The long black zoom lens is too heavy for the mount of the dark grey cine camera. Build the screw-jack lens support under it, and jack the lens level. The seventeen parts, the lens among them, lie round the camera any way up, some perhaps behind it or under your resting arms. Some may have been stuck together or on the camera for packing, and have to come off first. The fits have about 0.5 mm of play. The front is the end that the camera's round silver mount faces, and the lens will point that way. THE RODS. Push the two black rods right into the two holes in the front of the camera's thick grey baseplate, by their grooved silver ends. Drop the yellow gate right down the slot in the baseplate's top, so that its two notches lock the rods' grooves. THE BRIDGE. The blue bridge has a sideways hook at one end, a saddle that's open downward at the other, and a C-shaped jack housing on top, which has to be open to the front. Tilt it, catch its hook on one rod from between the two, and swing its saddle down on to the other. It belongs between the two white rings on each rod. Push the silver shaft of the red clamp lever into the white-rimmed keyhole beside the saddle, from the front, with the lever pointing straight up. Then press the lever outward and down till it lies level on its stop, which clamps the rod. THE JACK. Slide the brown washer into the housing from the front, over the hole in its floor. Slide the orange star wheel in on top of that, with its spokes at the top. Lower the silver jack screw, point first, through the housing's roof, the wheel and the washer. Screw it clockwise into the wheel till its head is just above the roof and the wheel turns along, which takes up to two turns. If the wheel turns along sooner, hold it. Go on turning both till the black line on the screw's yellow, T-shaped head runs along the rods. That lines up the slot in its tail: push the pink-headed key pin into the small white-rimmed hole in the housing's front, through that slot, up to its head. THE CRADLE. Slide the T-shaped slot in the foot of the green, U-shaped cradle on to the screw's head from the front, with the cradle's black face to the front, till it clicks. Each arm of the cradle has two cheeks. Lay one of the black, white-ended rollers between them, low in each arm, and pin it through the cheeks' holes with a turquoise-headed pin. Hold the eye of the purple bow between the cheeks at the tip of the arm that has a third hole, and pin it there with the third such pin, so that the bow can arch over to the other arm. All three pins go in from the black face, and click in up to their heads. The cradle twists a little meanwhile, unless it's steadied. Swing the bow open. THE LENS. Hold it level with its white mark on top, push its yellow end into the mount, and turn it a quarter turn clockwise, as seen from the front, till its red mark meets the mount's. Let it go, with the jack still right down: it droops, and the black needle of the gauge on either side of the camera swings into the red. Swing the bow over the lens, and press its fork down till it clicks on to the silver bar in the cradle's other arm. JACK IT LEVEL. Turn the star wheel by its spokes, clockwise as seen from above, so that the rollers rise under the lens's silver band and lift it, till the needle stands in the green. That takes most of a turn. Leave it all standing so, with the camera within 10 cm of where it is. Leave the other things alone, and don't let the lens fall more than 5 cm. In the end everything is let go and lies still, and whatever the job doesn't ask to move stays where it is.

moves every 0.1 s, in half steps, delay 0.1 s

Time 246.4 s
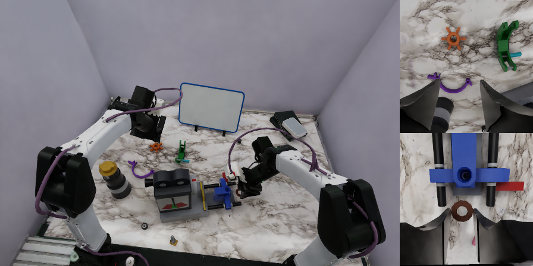C551 R543687329440580489485502599034 L458667379515586549596500472060

R481488509501502511490
R481488507501502511490
R483490507501502509490
R487492507502502507490
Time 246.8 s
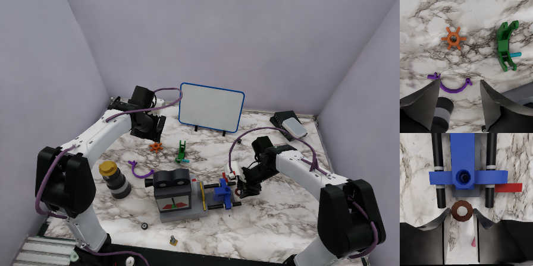C551 R541687330438578489486502599034 L458667379515586549596500472060

R492494506
R496496505
R499496502
hold
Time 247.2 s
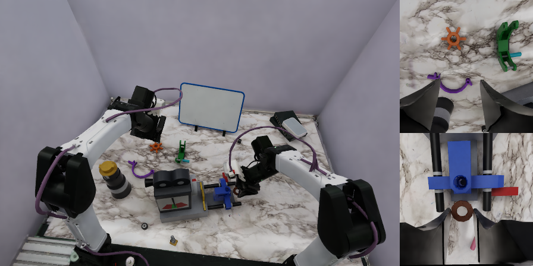C551 R540686330436576490486501599034 L458667379515586549596500472060

hold
hold
hold
hold
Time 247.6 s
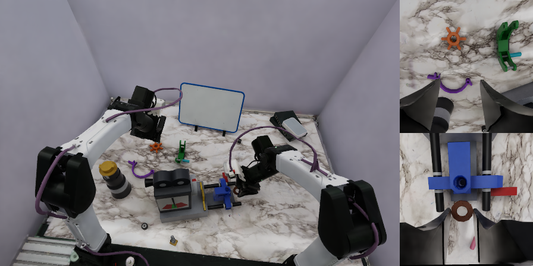C551 R540686330436576491486501599034 L458667379515586549596500472060

R488502498499500502490
R474502496501500504490
R464502495501500509490
R462502494501500509490
R472504495500502508490
R476506497
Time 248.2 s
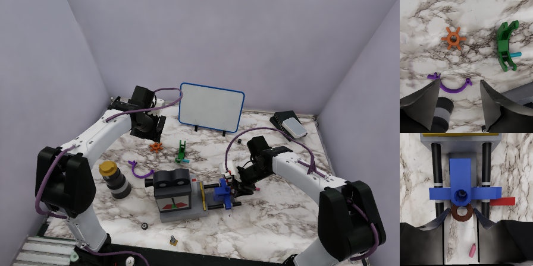C551 R534686330434575491485499599034 L458667379515586549596500472060

R480508496
R481510494
R481510494
R482510497
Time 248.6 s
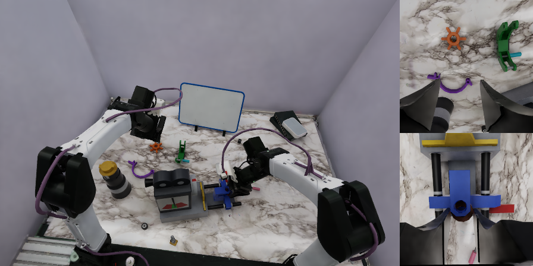C551 R531686329433574491486499599034 L458667379515586549596500472060

R482510497
R487512496
R493512496
R499512497
